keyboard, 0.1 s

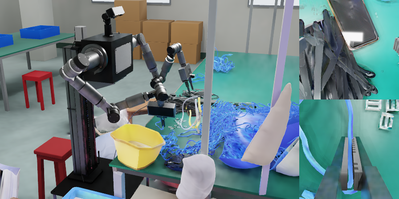R 85 830 1827, 11 91 40, 97 0 -26, 4. L 281 705 2118, 31 95 -10, -31 0 -95, 92. Camera 869, 0 34 94, 100 0 0

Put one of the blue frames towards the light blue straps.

R> a2 f1 w2 x4
